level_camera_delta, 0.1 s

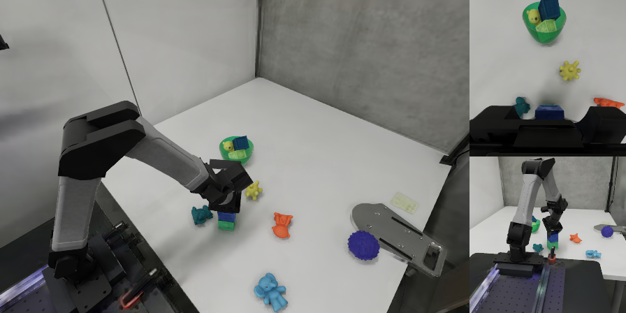R -25 642 429, 13 81 58, 99 -5 -15, 44. Camera 731, 0 69 73, 100 0 0

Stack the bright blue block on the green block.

R500500500500500500530
